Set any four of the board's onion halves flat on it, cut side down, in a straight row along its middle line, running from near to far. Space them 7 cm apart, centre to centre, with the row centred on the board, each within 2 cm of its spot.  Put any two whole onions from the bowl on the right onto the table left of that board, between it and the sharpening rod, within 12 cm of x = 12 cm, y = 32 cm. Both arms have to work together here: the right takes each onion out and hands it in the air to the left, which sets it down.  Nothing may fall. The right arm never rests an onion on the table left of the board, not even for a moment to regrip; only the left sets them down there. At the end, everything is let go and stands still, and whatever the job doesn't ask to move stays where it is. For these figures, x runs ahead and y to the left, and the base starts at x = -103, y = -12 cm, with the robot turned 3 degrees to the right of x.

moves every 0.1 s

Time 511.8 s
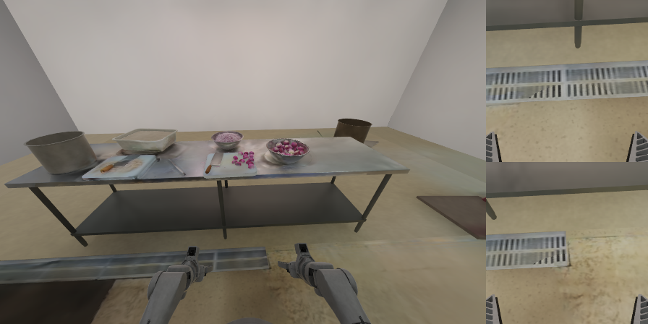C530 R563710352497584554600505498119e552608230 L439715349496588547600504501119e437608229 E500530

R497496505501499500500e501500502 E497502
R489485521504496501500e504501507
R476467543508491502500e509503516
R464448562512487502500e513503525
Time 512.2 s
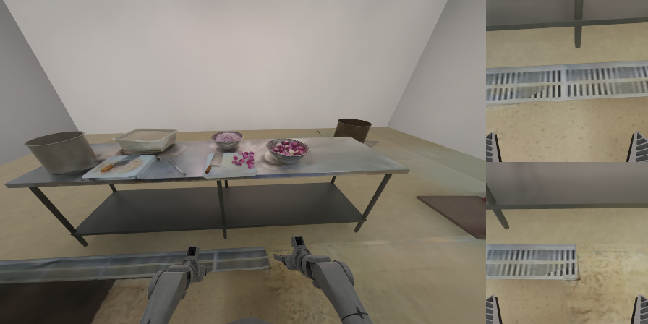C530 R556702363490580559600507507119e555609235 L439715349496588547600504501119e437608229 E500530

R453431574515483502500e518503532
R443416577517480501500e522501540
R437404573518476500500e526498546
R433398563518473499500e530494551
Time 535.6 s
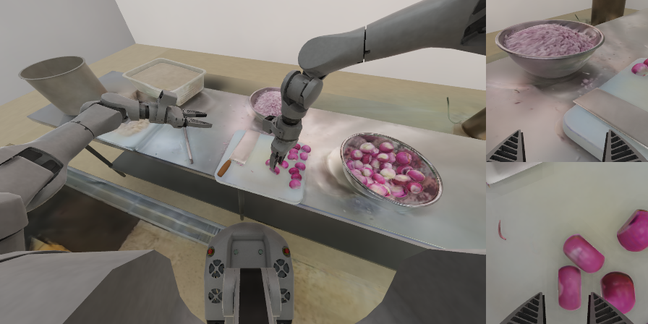C554 R534635346498600501577501564038e595515312 L456618400578551536542500409075e389548284 E500554

hold
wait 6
R500506501
R501512502
R500512502500500499500
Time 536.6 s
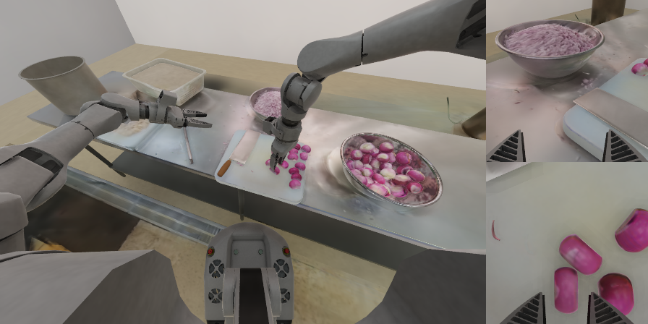C554 R535637347499600501577500563039e594516312 L456618400578551536542500409075e389548284 E500554

R500512501
R499512500
R500513500
R499512500
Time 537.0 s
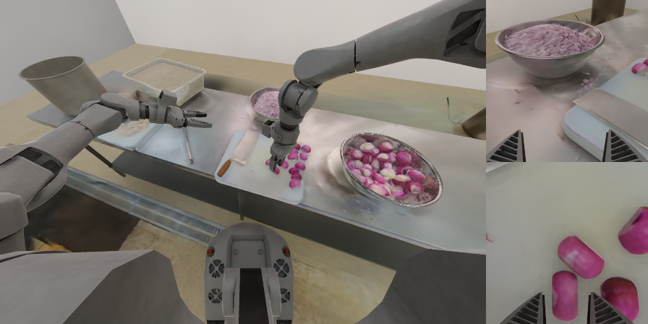C554 R535642347499600501577500563039e593519313 L456618400578551536542500409075e389548284 E500554

R499510500
R499509500
R499509500
R499506500500500500495
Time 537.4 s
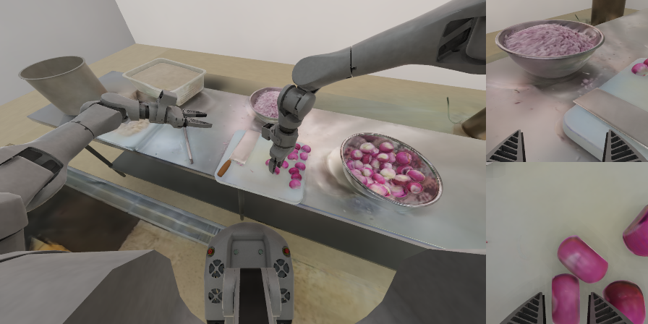C554 R535644347499600501578500563038e593521313 L456618400578551536542500409075e389548284 E500554

R500503500500500501495
R500502501500500501491
R499501500500500500491
R499501500500500500491
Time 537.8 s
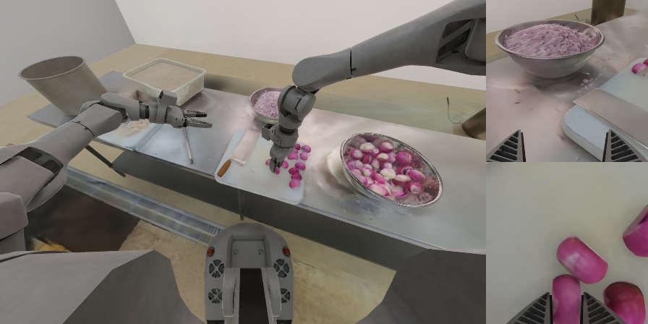C554 R535645347499600501578500563025e593521313 L456618400578551536542500409075e389548284 E500554

R499501500500500500491
R499501500500500500491
R499501500500500500491
R499501500500500500506
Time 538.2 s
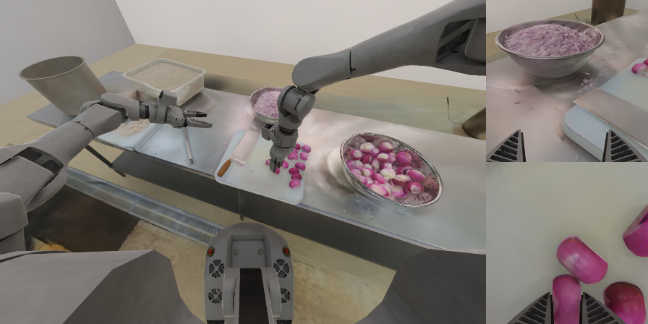C554 R535645347499600501578500563024e593521313 L456618400578551536542500409075e389548284 E500554

hold
R499494500
R499488500
R500484500
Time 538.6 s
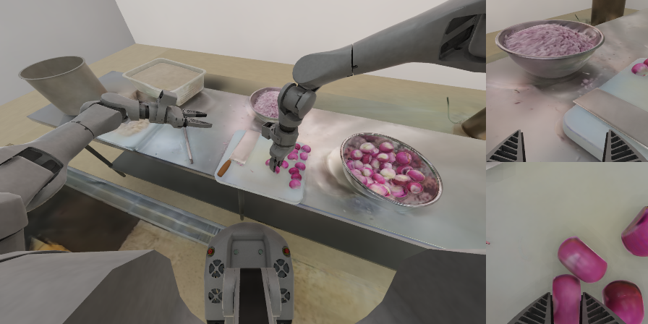C554 R535643347499600501578500563024e593520313 L456618400578551536542500409075e389548284 E500554

R501484500
R500489500
R499495500
R499497499
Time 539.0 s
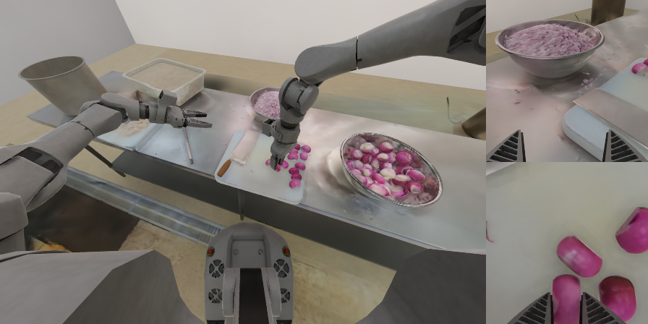C554 R535640347499600501578500563024e593518312 L456618400578551536542500409075e389548284 E500554

R499498499
R499498500
R499498500
R499498500
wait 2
